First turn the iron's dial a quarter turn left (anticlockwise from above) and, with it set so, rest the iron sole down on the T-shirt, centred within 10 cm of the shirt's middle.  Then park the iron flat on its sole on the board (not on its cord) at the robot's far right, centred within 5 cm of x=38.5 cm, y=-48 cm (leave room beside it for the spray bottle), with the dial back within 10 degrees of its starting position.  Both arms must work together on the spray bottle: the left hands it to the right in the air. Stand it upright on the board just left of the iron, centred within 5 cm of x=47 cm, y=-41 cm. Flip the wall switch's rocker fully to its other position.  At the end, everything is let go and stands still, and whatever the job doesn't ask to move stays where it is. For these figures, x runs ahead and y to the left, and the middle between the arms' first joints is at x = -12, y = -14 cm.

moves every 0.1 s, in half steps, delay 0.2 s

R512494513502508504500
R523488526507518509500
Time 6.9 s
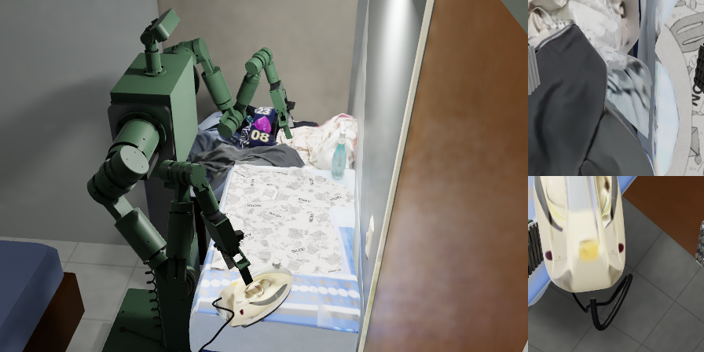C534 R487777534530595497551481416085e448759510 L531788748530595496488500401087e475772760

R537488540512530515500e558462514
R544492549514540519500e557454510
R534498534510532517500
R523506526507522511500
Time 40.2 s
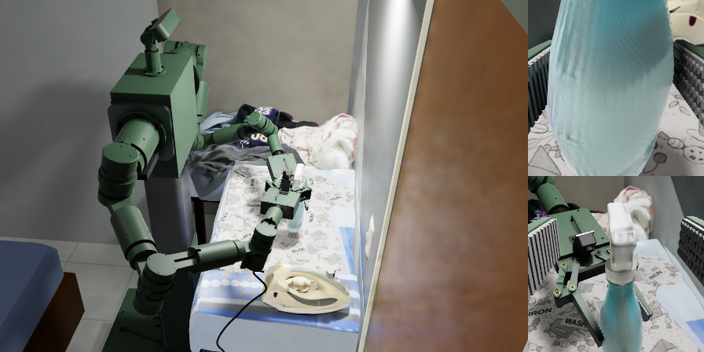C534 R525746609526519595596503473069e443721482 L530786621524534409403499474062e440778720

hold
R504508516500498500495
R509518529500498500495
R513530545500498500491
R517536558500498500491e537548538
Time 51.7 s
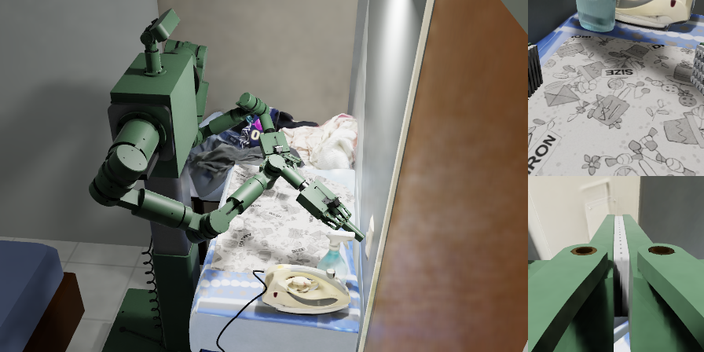C534 R576776575572540443438500422000e467755567 L522781649523535409403500475084e436784739

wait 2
R502500500
hold
R504500500
hold
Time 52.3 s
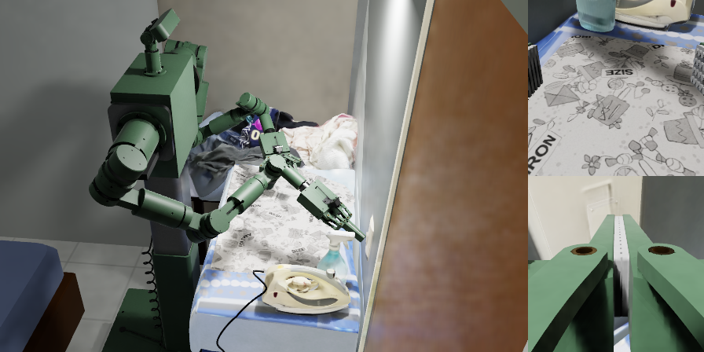C534 R576776575572540443438500422000e467755567 L522781649523535409403500475084e436784739

hold
R502500500
hold
hold
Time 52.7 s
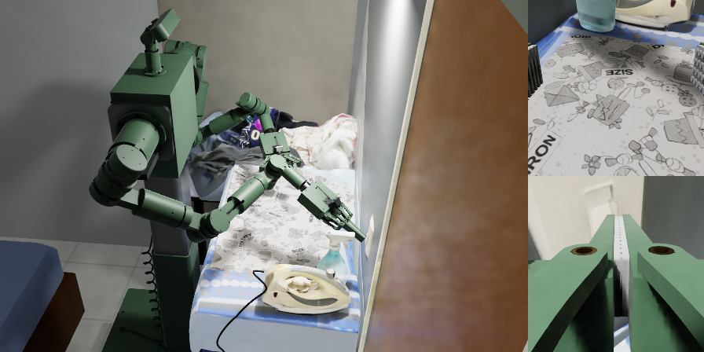C534 R577776575572540443438500422000e467755567 L522781649523535409403500475084e436784739

hold
R498500500
R496500500
hold
R485494512
R470490521
R455482533498498498514
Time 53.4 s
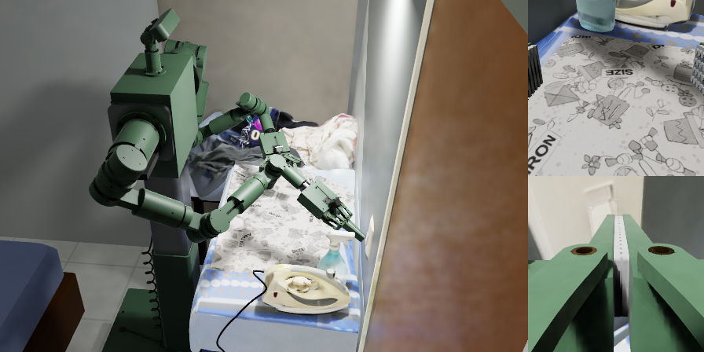C534 R575776575572540443438500422000e466755568 L522781649523535409403500475084e436784739

R444476541495496494510
R446474538495494493526
R449474530493494491518
R454476523493494491529
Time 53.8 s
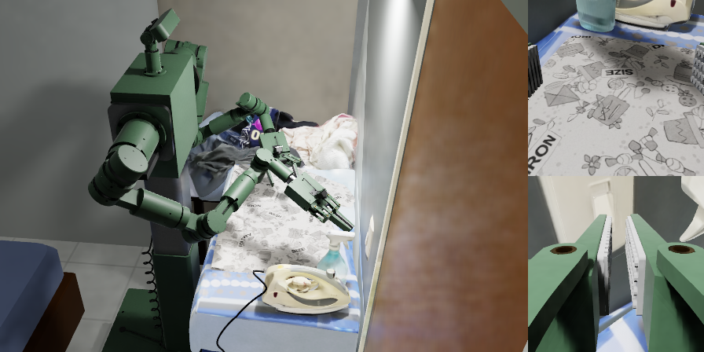C534 R564771583574536444440501420013e463758569 L522781649523535409403500475084e436784739

R456476523493492491520
R456474523491492491530
R456476523491494491520
R462480520493494491524
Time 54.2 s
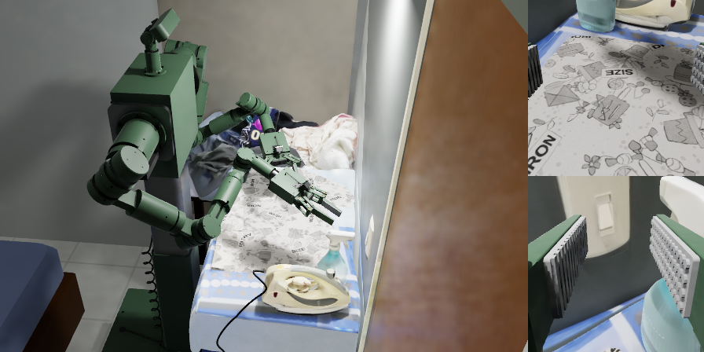C534 R555765588580527446444500417045e459762568 L522781649523535409403500475084e436784739

R468482516495494493515
R483490508498498496510
R496498502
hold
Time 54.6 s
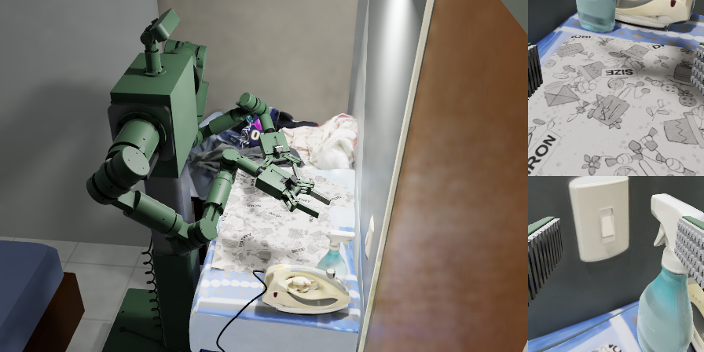C534 R548761591583521448446500416068e457764568 L522781649523535409403500475084e436784739

hold
hold
hold
hold
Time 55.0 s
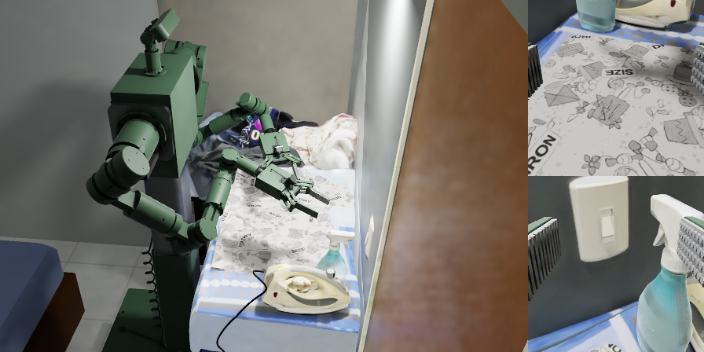C534 R548761591583521448446500416068e457764568 L522781649523535409403500475084e436784739

hold
hold
hold
hold
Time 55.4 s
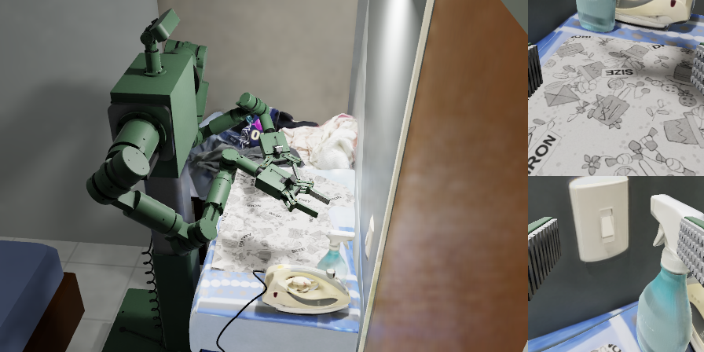C534 R548761591583521448446500416068e457764568 L522781649523535409403500475084e436784739

hold
hold
hold
hold
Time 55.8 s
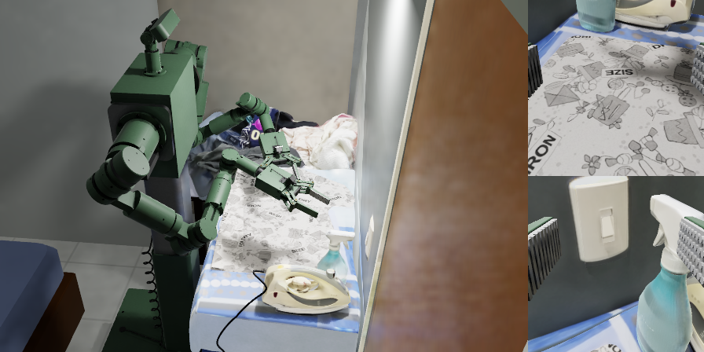C534 R548761591583521448446500416068e457764568 L522781649523535409403500475084e436784739

done
